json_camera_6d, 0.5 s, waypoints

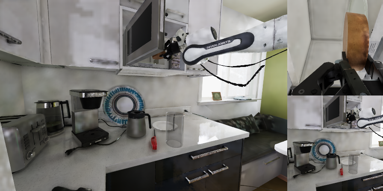R 132 -318 773, -64 -2 77, 6 100 7, 31. Camera 368, 1 -100 -9
{"arm": {"position": [0.132, -0.318, 0.773], "rotation": [0.768, -0.087, 0.635, 0.056, 0.996, 0.068], "gripper": 0.031}}

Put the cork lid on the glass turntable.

{"arm": {"position": [0.083, -0.311, 0.806], "rotation": [0.746, -0.054, 0.664, 0.012, 0.998, 0.067], "gripper": 0.015}}
